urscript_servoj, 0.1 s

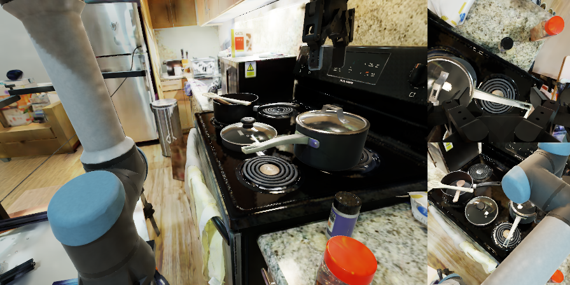R joints -185 -94 88 -84 -98 56, 466 56 344, -2 -14 -99, -88 -47 9, 85. Camera 181 -315 404, 13 89 -44, 98 -18 -8
servoj([-3.2344, -1.6430, 1.5418, -1.4642, -1.7137, 0.9772])
rq_move(0)

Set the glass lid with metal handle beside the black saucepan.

servoj([-3.0548, -1.4394, 1.3987, -1.5262, -1.7985, 1.3580])
